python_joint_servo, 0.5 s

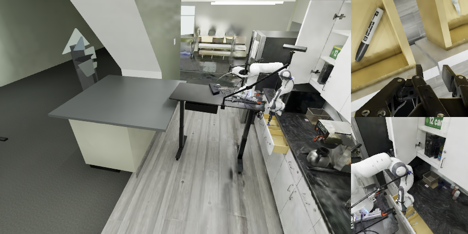R joints -1 78 -12 -106 -113 180 -57, 325 -75 -7, -8 -20 -98, -26 -94 21, 34. Camera -323 -2318 1355, -24 81 -54, 96 28 0
arm.servo_j([-0.014, 1.366, -0.206, -1.854, -1.966, 3.148, -0.989])
arm.gripper.move(0.034)

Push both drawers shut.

arm.servo_j([-0.184, 1.404, -0.134, -1.855, -2.330, 3.072, -1.092])
arm.gripper.move(0.033)
